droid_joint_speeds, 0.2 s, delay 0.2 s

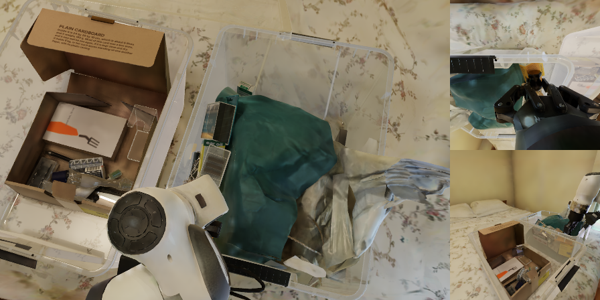R joints 23 -15 11 -151 -10 143 42, 386 230 160, 20 -5 -98, 1 100 -5, 38. Camera 267 132 958, 32 8 -94, 25 -97 0

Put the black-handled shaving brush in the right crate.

[0.00, 0.00, 0.00, 0.00, 0.00, 0.00, 0.00, 0.99]
